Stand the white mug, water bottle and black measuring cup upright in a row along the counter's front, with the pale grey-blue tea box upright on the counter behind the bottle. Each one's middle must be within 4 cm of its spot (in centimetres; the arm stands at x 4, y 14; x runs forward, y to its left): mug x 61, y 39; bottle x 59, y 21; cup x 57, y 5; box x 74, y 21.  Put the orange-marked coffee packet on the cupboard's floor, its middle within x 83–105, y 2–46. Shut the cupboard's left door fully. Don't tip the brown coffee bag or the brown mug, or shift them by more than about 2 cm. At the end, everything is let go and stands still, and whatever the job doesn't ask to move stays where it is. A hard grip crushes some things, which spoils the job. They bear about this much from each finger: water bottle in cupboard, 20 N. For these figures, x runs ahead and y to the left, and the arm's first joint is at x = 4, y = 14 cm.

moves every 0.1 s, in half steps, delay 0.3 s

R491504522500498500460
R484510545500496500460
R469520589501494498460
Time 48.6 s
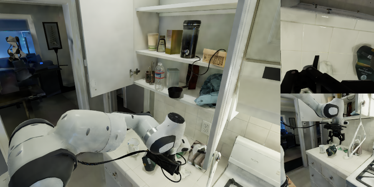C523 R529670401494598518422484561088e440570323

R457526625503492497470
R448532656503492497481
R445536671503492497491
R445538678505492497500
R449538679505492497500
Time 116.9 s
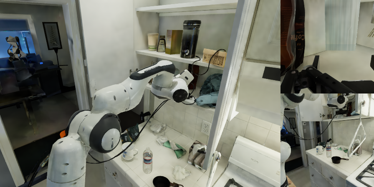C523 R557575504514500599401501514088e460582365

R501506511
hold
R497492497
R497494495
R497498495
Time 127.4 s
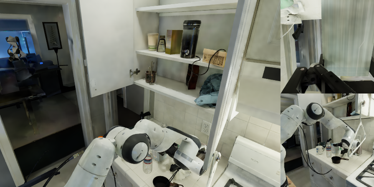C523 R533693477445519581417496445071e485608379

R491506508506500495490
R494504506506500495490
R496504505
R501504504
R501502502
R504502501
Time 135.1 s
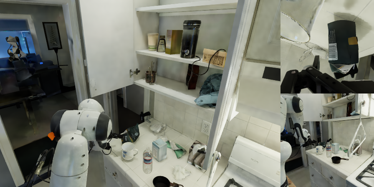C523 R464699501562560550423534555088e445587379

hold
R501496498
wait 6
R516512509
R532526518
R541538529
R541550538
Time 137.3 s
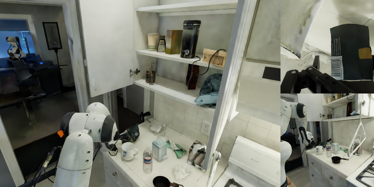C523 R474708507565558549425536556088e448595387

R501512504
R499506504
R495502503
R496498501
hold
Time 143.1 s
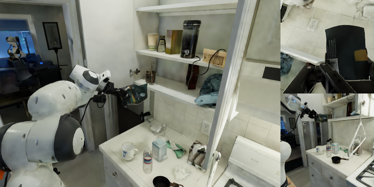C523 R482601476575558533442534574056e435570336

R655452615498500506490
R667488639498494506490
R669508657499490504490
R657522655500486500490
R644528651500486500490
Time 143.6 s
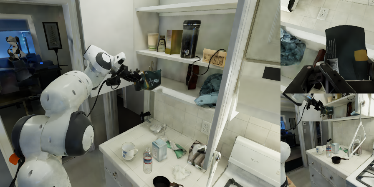C523 R504581481575559530444533576056e440572346

R617524630502488499490
R597518613504488499490
R574510592505490497490
R559506575505492497490
R547502558505494497490
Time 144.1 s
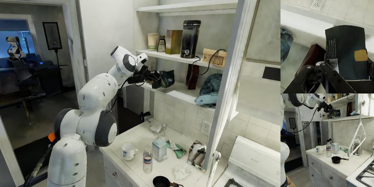C523 R532588504572561534438535570056e454584370

R539502550505496497490
R533502542
R529504536
R526506531
R523506526
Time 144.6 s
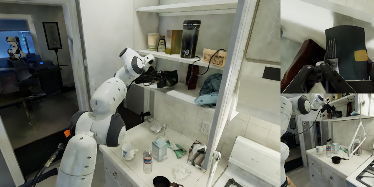C523 R539589511571560537435535568056e459592380

R520508523502500499490
R519508520
R516510517
R516510515
R513510512
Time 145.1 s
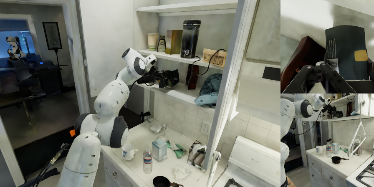C523 R542590515571560538434535567056e461597385

R512508510
R510506509
R510504509
R510504509
R510504509
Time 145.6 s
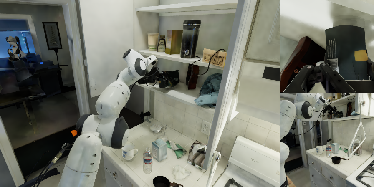C523 R543591516570560538434534567056e462599386

R508506507
R505504506
hold
R496500501
R496498499
hold
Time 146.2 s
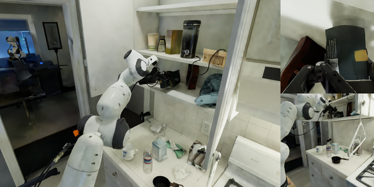C523 R544592517571559538435534568056e462601387

hold
hold
hold
hold
hold
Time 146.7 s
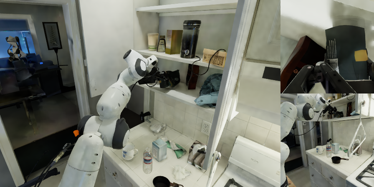C523 R544591517571559538435534568056e462601388

hold
R500500500500498500532
R500500500500498500532
R500500500500498500532
R501500498500498500525
R501500498500500500515
R500500500500500500505
hold
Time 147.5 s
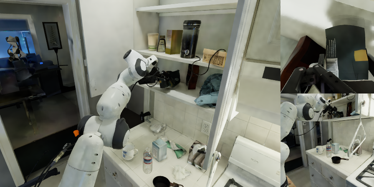C523 R544591517571559538435535568078e462601388

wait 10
R492498491
R484492485
R474488477
R466486469
R457486462501504502500
R451486456
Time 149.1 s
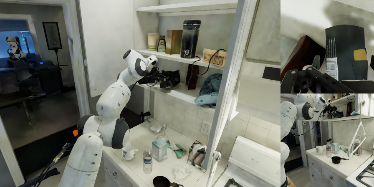C523 R543591516571559539435535567088e462599387

R443488453501506502500
R436490451501506502500
R429490451501506502460
R428492449502506501460
R414488438502508501460
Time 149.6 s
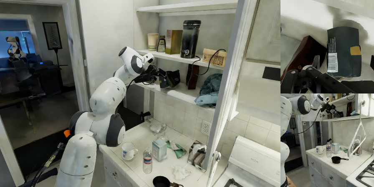C523 R537587511571560538435534567088e458591379

R403486428500510500460
R377480410500514500460
R357476393500518500460
R338474386502518501460
R331474381502516499467
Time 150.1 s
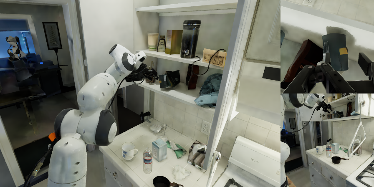C523 R523584504569561538435531569048e451582368

R330478385505514497478
R332482392506514495488
R334488401508512494500
R335490412511510493500
R333494424516506490500
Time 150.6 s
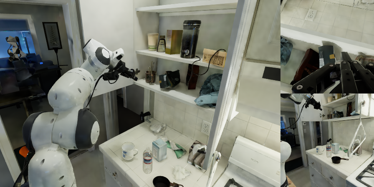C523 R491579487569564534438528573001e440573351

R333496432518504489500
R332500442520502489500
R329502450521500487500
R329504471524500489500
R330506488528498490500
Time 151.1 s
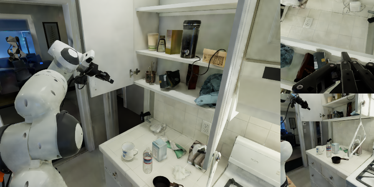C523 R456578473569562537439524575000e432571336

R341510520532498491500
R353512549534498492500
R380518591533500494500
R399524624535500496500
R438520648532500499500
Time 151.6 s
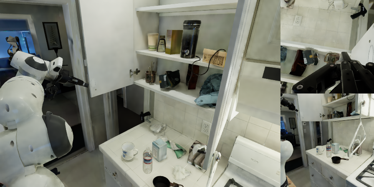C523 R422582468570553548436517575000e428571332

R467516661529502502500
R505506654524502505500
R528498647519502506500
R536488620515500507500
R539480598513500506500
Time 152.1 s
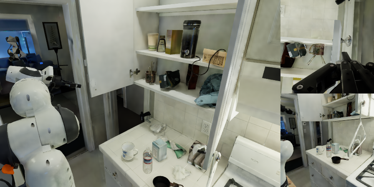C523 R408589486572539558435508576000e427573348

R524476566511500505500
R508474542510498503500
R495474530508498502500
R493474523508498502500
R493476523506498500500
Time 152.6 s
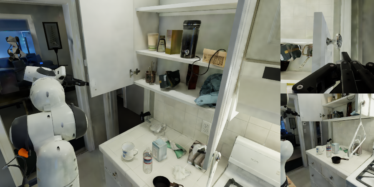C523 R416591502571539558436503577000e429577360

R493478523506498500500
R494484521
R493492517
R495498511
R496500505
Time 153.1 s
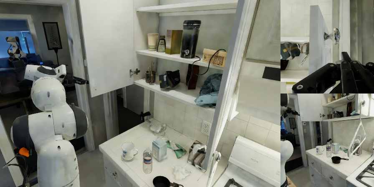C523 R416589504571537560435501576000e429577361

hold
R501498496
R502498494
R502500494
R502500494
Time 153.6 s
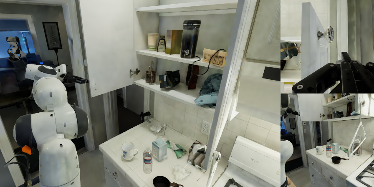C523 R415588506570537561435500576000e429578363

R502500494
R504500495
R504500495
R504500495
R516500482
R527500466
R557500438
R583502413500498500500
R613504390499494502500
R636506372500494500500
R659508363501494498500
R676510362
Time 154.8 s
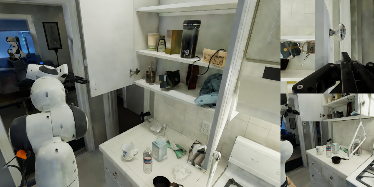C523 R420587502570537561434500575000e429575355

R686514373500494500500
R685518387500494500500
R683518408499492502500
R677520421497492503500
R671520440499490504500
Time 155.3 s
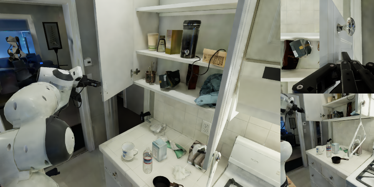C523 R450585483568536564431500572000e430571326

R667518455499490504500
R663518475499490504500
R664514492499490504500
R661512514499490504500
R661510533499490504500
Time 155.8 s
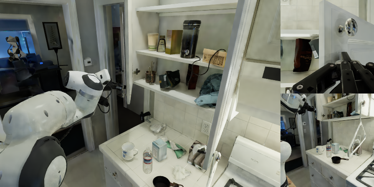C523 R481586474565536567428501570000e432571315

R656506556501490502500
R653500574501490502500
R634498581502492501500
R615494581502494501500
R589492578502494499500
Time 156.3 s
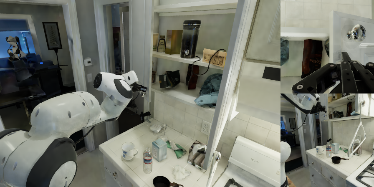C523 R512588474561538570425501566000e438571321

R569490569504494499500
R551488558504494499500
R542488548504496499500
R532488539
R527488535
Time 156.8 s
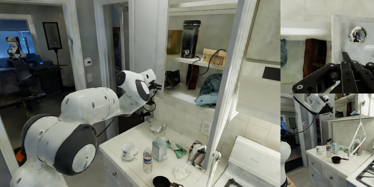C523 R530590484559539571423501564000e446571337

R522488530
R521490527
R518490524
R516492522
R515492519
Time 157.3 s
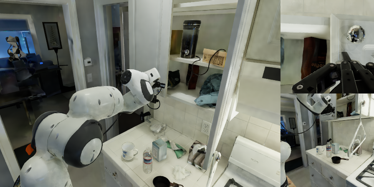C523 R535589489559538571422501563000e448572343

R515492519
R512492516
R510492516
R509492513
R507492511
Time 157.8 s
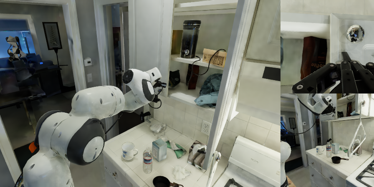C523 R537589491559538571422501563000e449573345

R507492511
R507492511
R507494511
R504496507
R503498505
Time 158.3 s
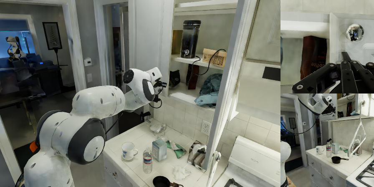C523 R537589491558538572422501563000e449573345

R503500505
R503500505
R503500505
R503500505
R503500505
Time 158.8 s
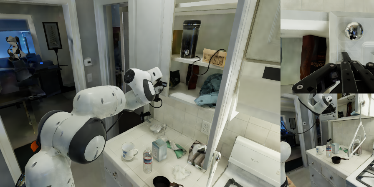C523 R538588492558537572422500563000e450573346

R503500505
R503500505
R503500503
R503500503
R486500483500498500540
R471500464500498500540
R444500424500498500540
R419504383500500500540
R401506359499500502540
R392510348499502504540
R402516361497502503540
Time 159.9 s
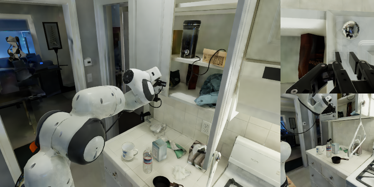C523 R535587491558536573421501562027e449572343

R414524377495502503536
R441528407495504503526
R460528431495504503516
R475528451495506503507
R483526461495506503500
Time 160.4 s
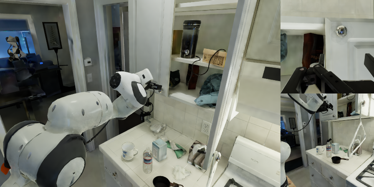C523 R521585473556535575420499560081e441570325

R485522466496506501500
R485518466496506501500
R487514469496506501500
R489506476
R493502483
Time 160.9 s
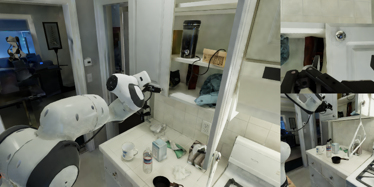C523 R520587470556536575420499560088e439571320

R498500493
hold
R504502507
R503500509
R503500509
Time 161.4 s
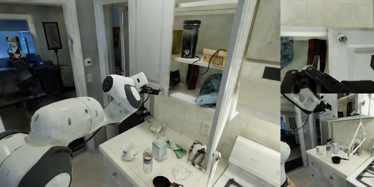C523 R518588466558537573422500562088e437571316

R503500509
R503500509
R503500509
R504498507
R502494507
R503492505
R503492505
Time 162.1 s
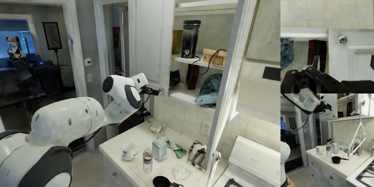C523 R518589466558538572422500562088e437571316

R501494504
hold
hold
hold
hold
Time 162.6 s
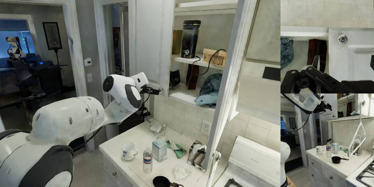C523 R518588467558538572422500562088e437571317

hold
hold
hold
hold
hold
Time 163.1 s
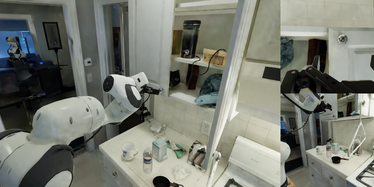C523 R518588467558538572422500562088e437571317

hold
hold
hold
hold
hold
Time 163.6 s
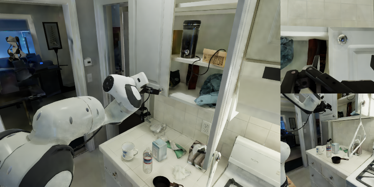C523 R518588467558537573422500562088e437571317

hold
hold
hold
hold
hold
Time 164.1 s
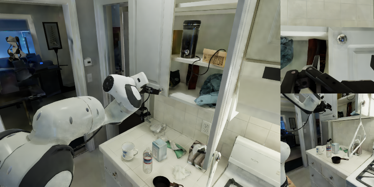C523 R518588467558537573422500562088e437571317

done
